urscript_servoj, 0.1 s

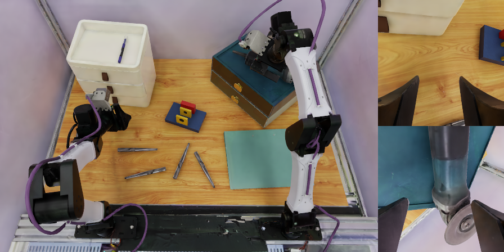R joints 8 126 142 -75 4 -55, 504 -277 257, 53 -1 -85, 75 -47 47, 85. L joints 8 80 33 22 25 -6, 381 282 118, 86 -30 -41, -20 -94 28, 50. Camera -158 15 971, 50 2 -86, 1 -100 -1
servoj([0.1374, 2.1969, 2.4867, -1.3106, 0.0781, -0.9633]) # right
rq_move(0) # right
servoj([0.1395, 1.4036, 0.5715, 0.3781, 0.4348, -0.1044]) # left
rq_move(105) # left

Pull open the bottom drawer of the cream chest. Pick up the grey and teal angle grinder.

servoj([0.1224, 2.1769, 2.4730, -1.2821, 0.1007, -1.0342]) # right
servoj([0.1721, 1.5269, 0.5129, 0.7148, 0.3959, -0.0291]) # left
rq_move(106) # left
